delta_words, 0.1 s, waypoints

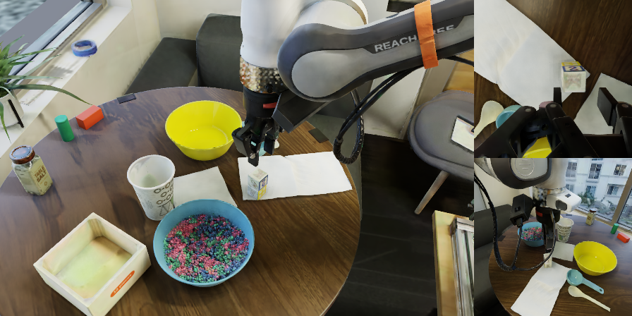R 47 531 544, 0 100 -1, -70 -1 -72, 42. Camera 651, 0 71 71, 100 0 0

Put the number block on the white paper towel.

R left 2 down 11 away 1 tipaway 0 open 1
